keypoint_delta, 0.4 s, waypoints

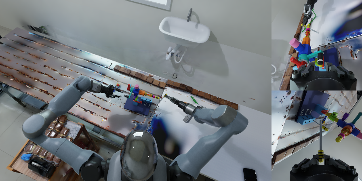R 247 1047 667, -66 27 70, -57 -79 -24, 13. L -85 1007 648, 78 62 13, -28 52 -80, 29. Camera 1229, 1 83 56, 100 -2 0

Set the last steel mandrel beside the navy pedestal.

R523499551452465463469494454 L500500500499502496502497504
